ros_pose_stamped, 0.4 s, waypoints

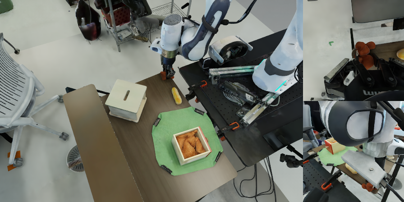R 435 -260 19, 0 0 -100, 7 100 0, 42. Camera 762 309 842, -19 -47 -86, -92 39 0
pose: {position: {x: 0.4354, y: -0.2599, z: 0.0191}, orientation: {x: 0.037, y: 0.999, z: -0.001, w: 0.000}}
gripper: {position: 0.0422}

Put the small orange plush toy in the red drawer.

pose: {position: {x: 0.4342, y: -0.2587, z: 0.0887}, orientation: {x: 0.037, y: 0.999, z: -0.001, w: 0.000}}
gripper: {position: 0.0029}
